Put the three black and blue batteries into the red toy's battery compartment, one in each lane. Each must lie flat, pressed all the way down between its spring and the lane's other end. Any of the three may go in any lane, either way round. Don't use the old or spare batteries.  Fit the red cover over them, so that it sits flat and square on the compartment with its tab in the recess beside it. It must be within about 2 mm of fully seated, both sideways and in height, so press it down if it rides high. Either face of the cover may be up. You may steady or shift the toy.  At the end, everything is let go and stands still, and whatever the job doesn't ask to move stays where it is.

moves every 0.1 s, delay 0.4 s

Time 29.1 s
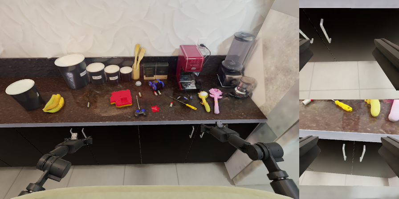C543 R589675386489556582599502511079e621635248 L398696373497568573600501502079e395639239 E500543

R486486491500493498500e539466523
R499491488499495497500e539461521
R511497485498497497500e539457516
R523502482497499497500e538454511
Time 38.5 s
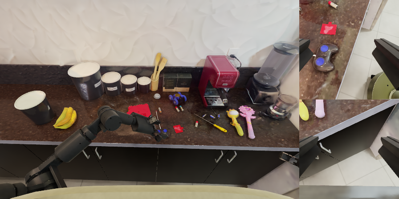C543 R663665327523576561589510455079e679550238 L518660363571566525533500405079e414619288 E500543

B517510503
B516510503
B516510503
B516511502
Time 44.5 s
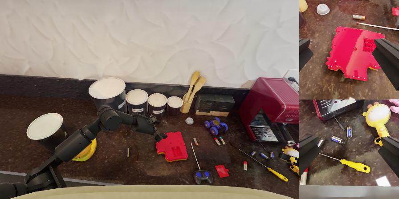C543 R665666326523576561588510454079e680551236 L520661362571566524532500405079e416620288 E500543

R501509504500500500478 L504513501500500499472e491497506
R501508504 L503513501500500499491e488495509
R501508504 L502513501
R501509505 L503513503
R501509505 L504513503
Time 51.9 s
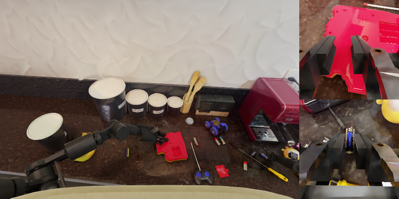C543 R667686337522576561589511455013e677562257 L524684366572565525532500405022e415617292 E500543

R496492490
R496492491
R496491490
R498494494
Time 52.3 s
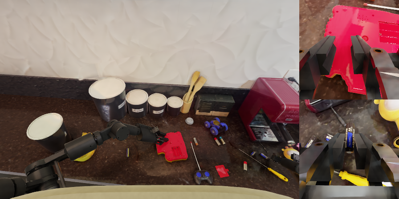C543 R665683334522576561589511455013e678560254 L524684366572565525532500405022e415617292 E500543

hold
hold
hold
hold
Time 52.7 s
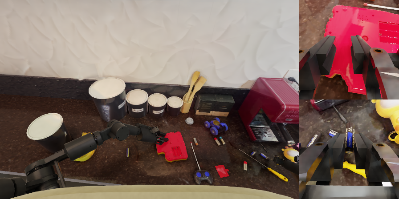C543 R663680330522576561589511455013e679558251 L524684366572565524532500405022e415617292 E500543

R494500506e499504507
R476499520499498499490e496511521
R452497534498495498490e490519537
R429495540497492499490e483524550
R410494535494490500490e475525557
R397492523491487500490e467525560
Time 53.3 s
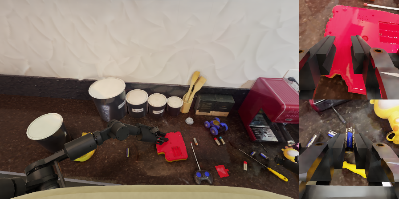C543 R662679331523576561589509455013e678559254 L524684366572565525532500405022e415617292 E500543

R398489508489484500490e462520555
R405488495489484500490e461516548
R426488489491486499490e466512537
R457492490494491499490e479506521
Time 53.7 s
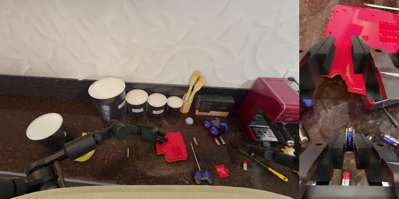C543 R635678345518579559594505465013e672567271 L524684366572565525532500405022e415617292 E500543

R482497495497497500490e492502508
R496499500
hold
hold
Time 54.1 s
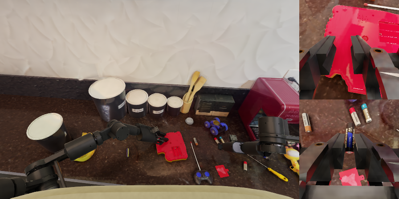C543 R594672344506587548599499489013e656575292 L524684366572565525532500405022e415617292 E500543

hold
R494501502500499500490e497502503
R477505507498496500490e483507513
R456509512495493499490e466514524
R437511511494491500490e451519530
R420510504492490501490e440519530
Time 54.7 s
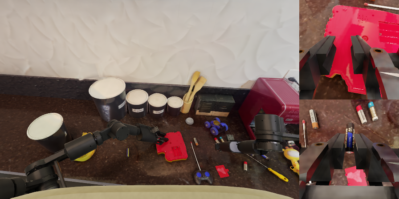C543 R592672344506588547599499490013e652576295 L524684366572565525532500405022e415617292 E500543

R414508496491489501490e434518526
R420505489491490502490e439515518
R433502484492492502490e449511511
R459500488495495501490e468506505
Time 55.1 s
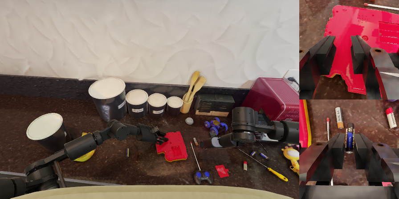C543 R571676348502591541600497501013e638581303 L524684366572565525533500405022e415617292 E500543

R485500494498498501490e488502502
R496500498
hold
hold
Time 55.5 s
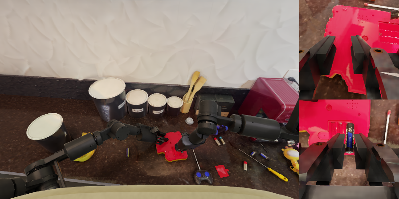C543 R541677343495596529599500515013e615587310 L524684366572565525533500405022e415617292 E500543

hold
R500502501
R500504501
R500504501
R499504501
R499504501
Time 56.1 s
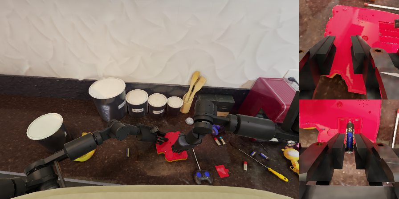C543 R538677342495596528599501516013e613587311 L524684366572565525533500405022e415617292 E500543

R500504501
R499505501500499499490
R499505501
R499504501
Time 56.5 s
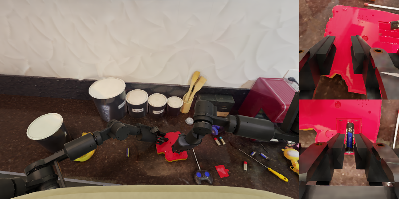C543 R539679343495596528599501515013e612588310 L524684366572565525533500405022e415617292 E500543

R499504501
R499503500
hold
hold
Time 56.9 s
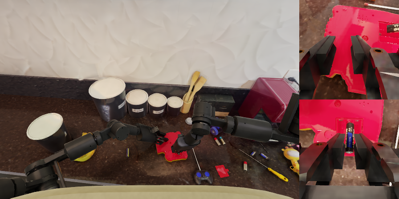C543 R538681344495596528599500516013e612589310 L524684366572565525533500405022e415617292 E500543

hold
hold
R500502500
R500504501
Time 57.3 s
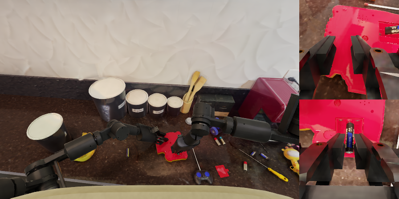C543 R538682344495596528599500516013e611589310 L524684366572565525533500405022e415617292 E500543

R499504501
R499504501500499500490
R500504501
R500504501
R500502500
hold
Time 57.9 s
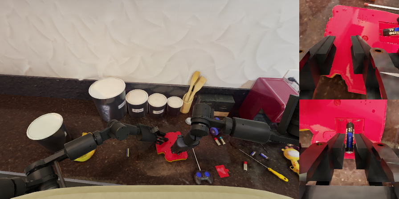C543 R538684344495596528599500517013e611590310 L524684366572565525533500405022e415617292 E500543

hold
hold
hold
R500500500500500500514
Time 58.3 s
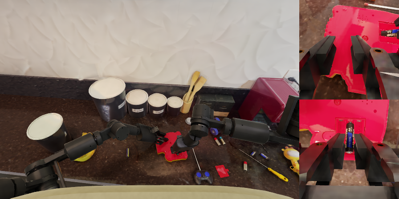C543 R538685344495596528599500517013e611590310 L524684366572565525533500405022e415617292 E500543

R500500500500500500511
R500501500500500500510
hold
hold
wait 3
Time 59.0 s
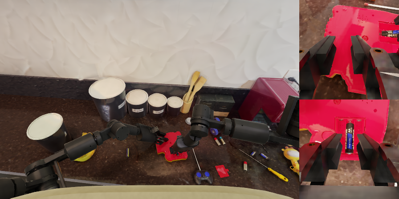C543 R538685344495596528599500517022e611590310 L524684366572565525533500405022e415617292 E500543

hold
R501494498
R502489496500502500500
R502493496
R502498496
R502500496
R501500497
R501500496
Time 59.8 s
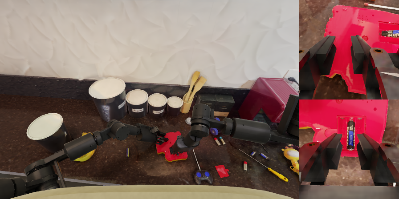C543 R538683343495596528599500517022e611590310 L524684366572565525533500405022e415617292 E500543

R501499496
R501499496
R501500496
R501500497
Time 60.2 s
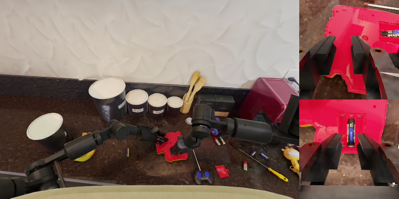C543 R538682342495596528599501516022e612590310 L524684366572565525533500405022e415617292 E500543

hold
hold
hold
hold
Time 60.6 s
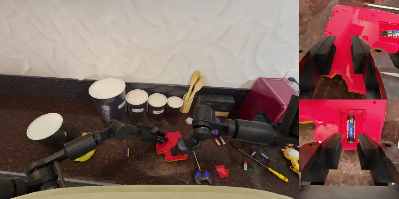C543 R538682340495596528599501516022e612590310 L524684366572565525533500405022e415617292 E500543

R500500499500500499478
R500500500500500499478
R501500500500500500488
hold
hold
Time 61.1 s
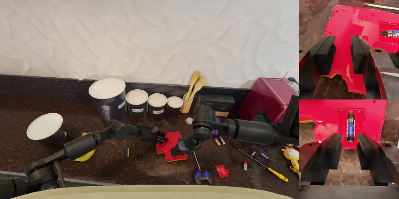C543 R538682340495596528599501516022e612590310 L524684366572565525533500405022e415617292 E500543

hold
R500503501
R501505502500501500500
R501505501
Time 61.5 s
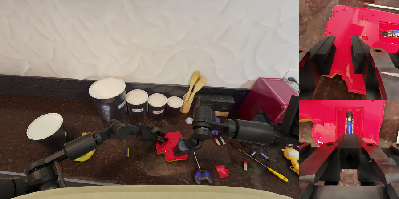C543 R539682339496596528599500516000e612590310 L524684366572565525533500405022e415617292 E500543

R500503500
R499501502
R498501503
R498501503
R498501503
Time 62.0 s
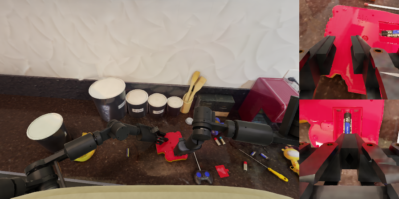C543 R540683340496596528599500515000e612590309 L524684366572565525533500405022e415617292 E500543

R498501503
R498501503
R499501504
R499502504
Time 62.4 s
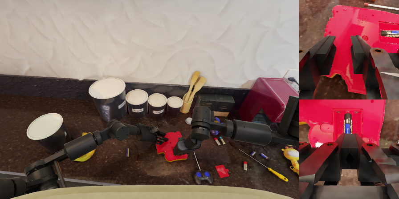C543 R539684341496596528599499515000e611591309 L524684366572565525533500405022e415617292 E500543

R499502503
R499501504
R499501504
hold
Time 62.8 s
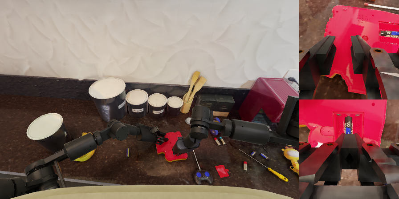C543 R539685343497596528599499515000e611591309 L524684366572565525533500405022e415617292 E500543

hold
hold
hold
R497500499
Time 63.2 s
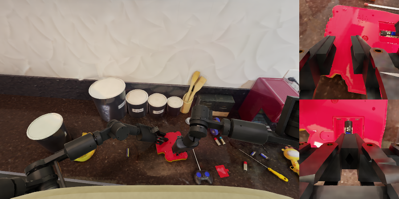C543 R538685344497596528599499515000e610591309 L524684366572565525533500405022e415617292 E500543

R495500498
R494499498
R497499499
R499502500
R500504500
R500505500
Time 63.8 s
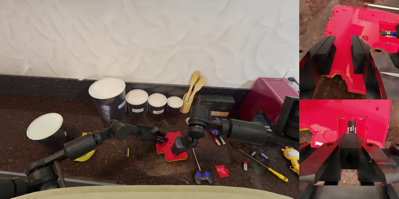C543 R537685344496596528599499515000e609591310 L524684366572565525533500405022e415617292 E500543

R500504500500499500500
hold
hold
R500494500
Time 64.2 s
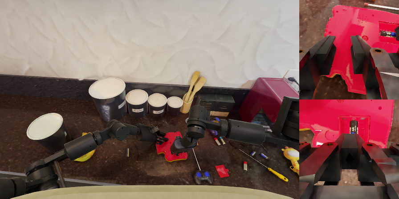C543 R536686344496596528599499515000e608591309 L524684366572565525533500405022e415617292 E500543

R500488501
R501490501
R501496501
hold
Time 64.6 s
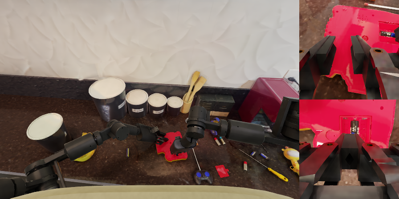C543 R536686344496596528599500516000e608591309 L524684366572565525533500405022e415617292 E500543

hold
hold
R502494500500501500536
R504488501500501500536
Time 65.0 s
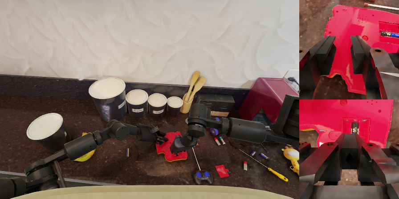C543 R536683344496596528599500516000e608590310 L524684366572565525533500405022e415617292 E500543

R505487501500500500530
R505489501500500500510
R502494501
hold
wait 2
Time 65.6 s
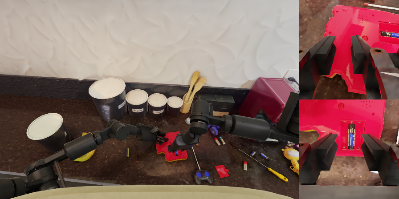C543 R537679344496596528599500516036e610588311 L524684366572565525533500405022e415617292 E500543

R503500503500502500500e502500500
R509500511501508500500e503501499
R519499522502516501500e504502498
R530499532502523501500e506503498
R542500537502529500500e506503498
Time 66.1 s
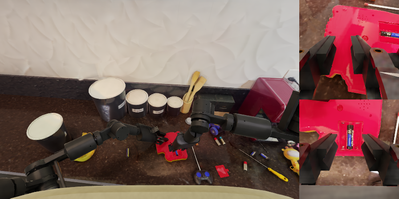C543 R538678344496596528599500515036e611587311 L524684366572565525533500405022e415617292 E500543

R552500538503535500500e506504497
R563501537504540500500e508505496
R574502533504543499500e509505496
R582502525504546498500e509504496
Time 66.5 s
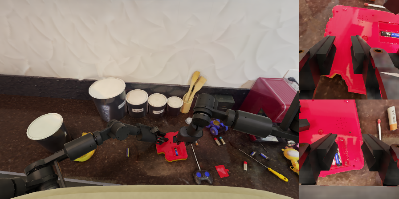C543 R547677355503595531599501487036e612588310 L524684366572565525533500405022e415617292 E500543

R586503514504548498500e509504496
R590504502504549497500e510504496
R590504490503549495500e510504496
R586505480503548494500e509504496
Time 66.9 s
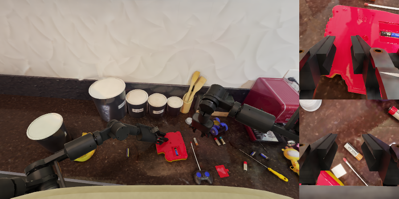C543 R576677371522593528572504431036e616590309 L524684366572565525533500405022e415617292 E500543

R579504471503545493500e511504495
R571503463502542493500e511503495
R560502460502538492500e510502496
R550502460501534492500e507502497
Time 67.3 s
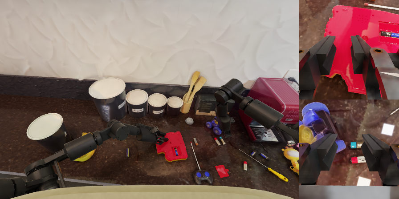C543 R615679371542590509505508400036e620591307 L524684366572565525533500405022e415617292 E500543

R540501462500529493500e506501497
R530500468499523494500e505501498
R520499476499516495500e503501499
R511500485500509497500e503500499
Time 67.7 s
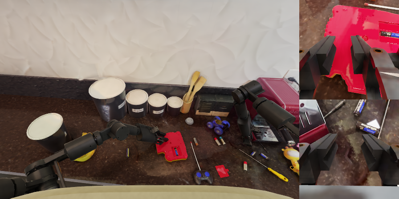C543 R644680355550585483446515417036e625593305 L524684366572565525533500405022e415617292 E500543

R504500495500503499500e502500499
hold
hold
hold
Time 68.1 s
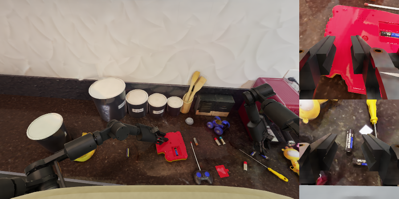C543 R656680343549581467425520437036e626593305 L524684366572565525533500405022e415617292 E500543

hold
R502505499
R503509498500502500500
R503510498
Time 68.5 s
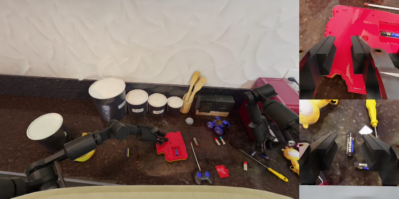C543 R657680342549581467424521439036e627593304 L524684366572565525533500405022e415617292 E500543

R503509498500501500500
R503508499500502500500
R502507499
R501506499
R502505499500501501500
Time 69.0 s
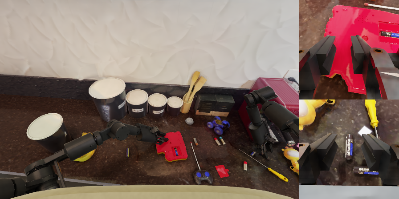C543 R658683341548580465422521441036e626593305 L524684366572565525533500405022e415617292 E500543

R502505499
R502504498
R502503498
R503503498
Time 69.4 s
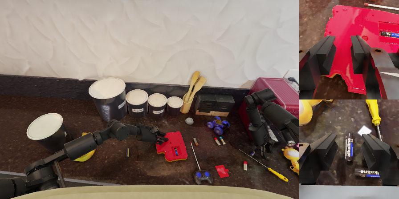C543 R659686340547580464421521442036e624593305 L524684366572565525533500405022e415617292 E500543

R502504498
R502504498
R503503498
R503503498
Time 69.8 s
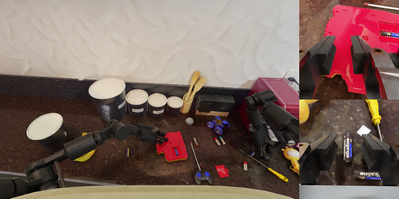C543 R659688340547581464421520442036e624593305 L524684366572565525533500405022e415617292 E500543

R502503498
R502504498
R502504498
R502503498
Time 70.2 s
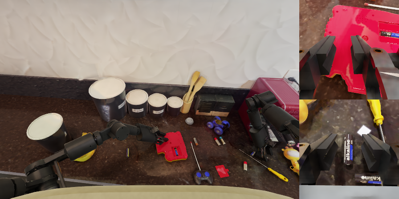C543 R660689339547581464421520442036e624594305 L524684366572565525533500405022e415617292 E500543

R501502499
hold
hold
hold
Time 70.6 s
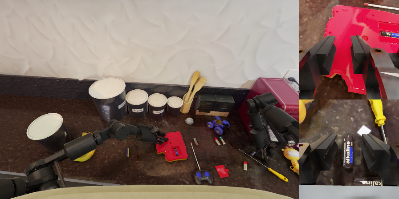C543 R661691338547581464421520442036e625595304 L524684366572565525533500405022e415617292 E500543

hold
R501500500500500499465
R501500500500500499465
R501500500500500499477
R499499500500500500489
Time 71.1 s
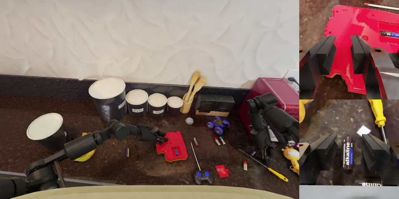C543 R662691338546581464421520442036e625595304 L524684366572565525533500405022e415617292 E500543

R499499500500500500489
R500500499500500500489
hold
hold
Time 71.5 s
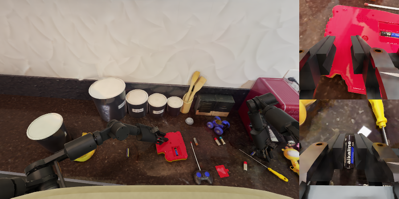C543 R662691338547580464421521442013e625595304 L524684366572565525533500405022e415617292 E500543

hold
hold
R497497504
R493494509
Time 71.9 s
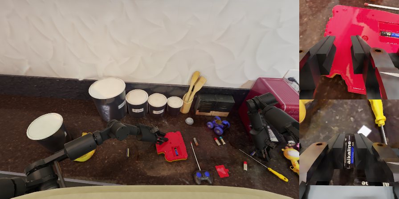C543 R661691338547581464421520442013e625595304 L524684366572565525533500405022e415617292 E500543

R492493510
R492494510
R493493510500499501490
R493494509e491490507
R493494509
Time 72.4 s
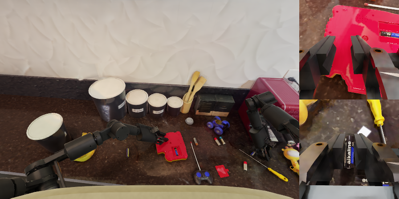C543 R660689339547580463421521443013e622593306 L524684366572565525533500405022e415617292 E500543

R494493509
R494494509
R494495508
R494497508
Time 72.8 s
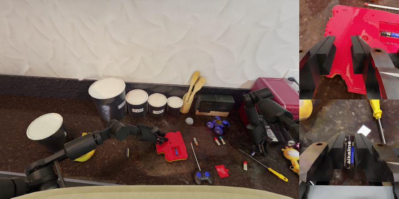C543 R657687343547581464421520442013e616588311 L524684366572565525533500405022e415617292 E500543

R495496506
R496499505e498501502 Le499506500
R496496507 L499498500
R494494509 L499498500
